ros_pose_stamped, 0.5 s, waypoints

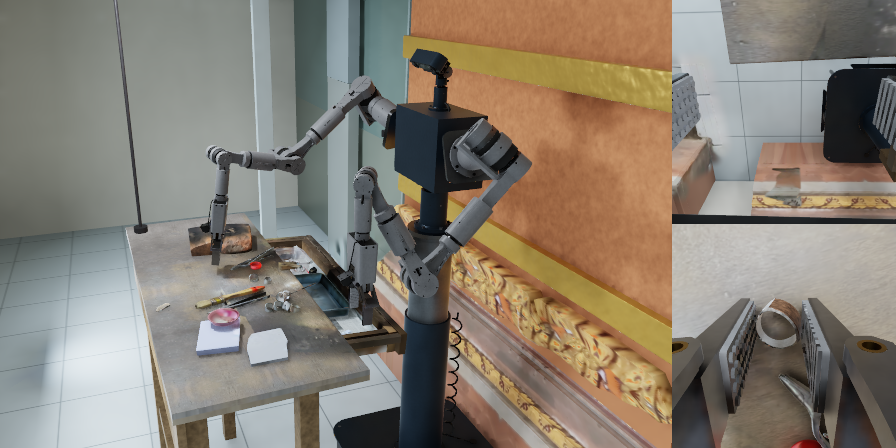R 620 -187 47, 13 -3 -99, -26 -96 0, 23. L 382 434 113, 2 1 -100, -3 -100 -1, 81. Camera 894 1675 836, -32 -88 -34, -94 34 0
right_pose: {position: {x: 0.6202, y: -0.1875, z: 0.0467}, orientation: {x: 0.989, y: -0.132, z: 0.068, w: 0.008}}
right_gripper: {position: 0.0229}
left_pose: {position: {x: 0.3815, y: 0.4340, z: 0.1132}, orientation: {x: -1.000, y: 0.015, z: -0.009, w: 0.005}}
left_gripper: {position: 0.0806}

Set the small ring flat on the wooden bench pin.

right_pose: {position: {x: 0.6200, y: -0.1814, z: 0.0590}, orientation: {x: 0.992, y: -0.086, z: 0.089, w: -0.001}}
right_gripper: {position: 0.0161}
left_pose: {position: {x: 0.3805, y: 0.4365, z: 0.1130}, orientation: {x: -1.000, y: 0.015, z: -0.008, w: 0.006}}
